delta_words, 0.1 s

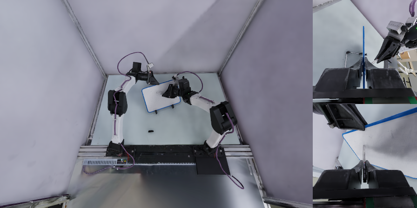R 38 786 545, -75 44 50, 65 63 42, 9. L -10 761 641, 95 29 10, 27 -63 -73, 6. Camera 948, -2 86 51, 100 3 0

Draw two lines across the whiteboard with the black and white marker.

R right 47 down 1 away 22 tipaway 2 cw 1 tipright 1 close 9 L down 3 near 1 tipaway 0 close 6
